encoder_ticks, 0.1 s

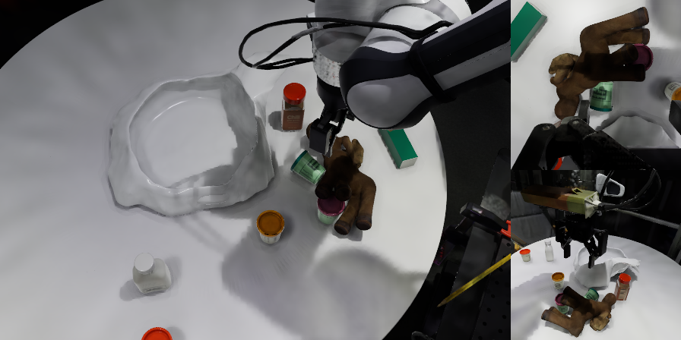R joints 6 4 -10 -139 -2 140 -1, 472 -41 205, -7 -2 -100, 4 100 -2, 75. Camera 349 443 929, 25 -43 -87, -87 -49 0
2112,2091,1932,468,2027,3642,2037,75

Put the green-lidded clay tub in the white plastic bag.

2141,2263,1920,579,1942,3723,2189,74
